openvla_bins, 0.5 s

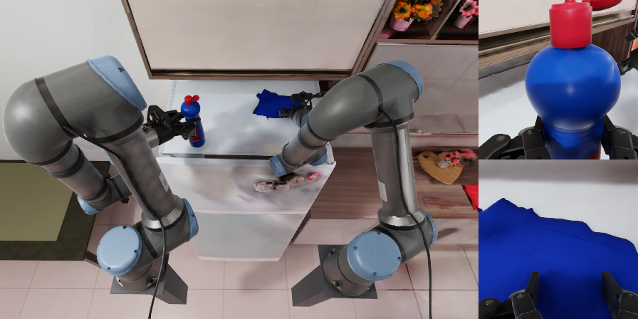R 232 -219 1247, -7 -34 94, 100 -6 6, 60. L -167 -153 1016, 67 -44 60, 72 60 -36, 48. Camera 947, 2 -53 -85

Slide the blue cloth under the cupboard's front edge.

111 122 98 128 128 128 174 128 128 128 128 128 128 24
